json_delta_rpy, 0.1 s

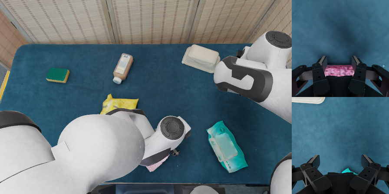R 436 -386 144, 0 0 -100, -37 -93 0, 85. L 242 -109 20, 0 -1 -100, -79 -62 1, 51. Camera 126 -38 882, 37 0 -93, -4 -100 -2

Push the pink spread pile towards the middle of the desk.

{"left": {"position": {"x": -3.5, "y": 4.7, "z": 11.2}, "rotation": {"roll": 0.2, "pitch": -0.1, "yaw": 0.1}, "grip": 1.00}}
